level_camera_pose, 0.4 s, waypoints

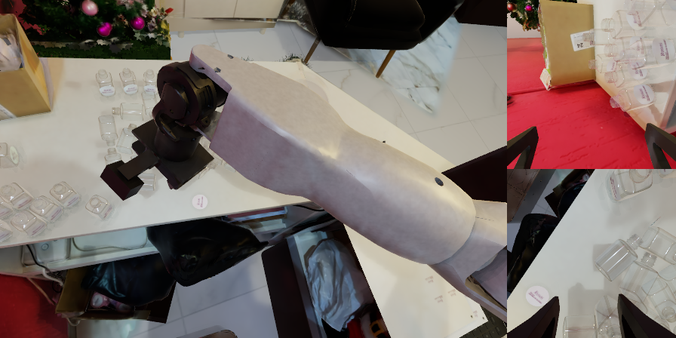R -35 467 191, -18 98 -12, -75 -6 66, 47. L -313 437 35, -23 37 90, 11 93 -36, 89. Camera 551, 23 88 41, 97 -25 0
R491617298482598488425494566047 L422609259477537590511593464089

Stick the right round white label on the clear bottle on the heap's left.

R509627294500600500417500556048
